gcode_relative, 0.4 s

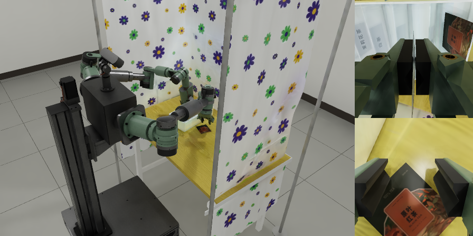R 662 58 39, 40 23 -89, 51 -86 1, 43. L 551 128 174, 27 21 -94, -95 -8 -29, 2. Camera -550 -1271 1293, 48 67 -56, 81 -59 0

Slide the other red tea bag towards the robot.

T1 G91 G1 X2.3 Y2.9 Z-18.2 A0.0 B0.0 C0.0 S41.9
T2 G91 G1 X0.0 Y0.0 Z0.0 A-0.1 B0.0 C-0.2 S0.0
